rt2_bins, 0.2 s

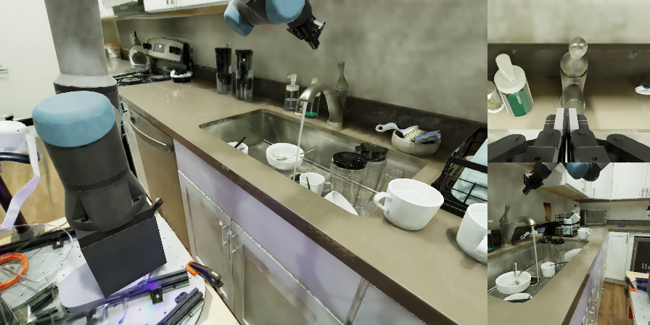R 661 9 310, 77 0 -64, 0 -100 0, 1. Camera -23 -489 350, 55 68 -50, 78 -63 0

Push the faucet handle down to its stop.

0 150 125 124 128 128 128 255
